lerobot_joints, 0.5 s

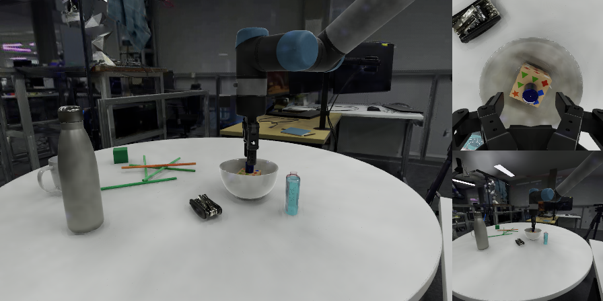R joints -194 -70 106 -125 -90 -52, 575 -8 109, -1 0 -100, 61 -79 -1, 67. Camera 223 583 304, 57 -78 -25, -81 -59 0
{"j1.pos": -194.3, "j2.pos": -70.1, "j3.pos": 106.0, "j4.pos": -125.3, "j5.pos": -90.0, "j6.pos": -51.7, "grip.pos": 79}

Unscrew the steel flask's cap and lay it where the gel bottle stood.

{"j1.pos": -194.4, "j2.pos": -71.2, "j3.pos": 105.5, "j4.pos": -124.4, "j5.pos": -89.9, "j6.pos": -51.8, "grip.pos": 100}
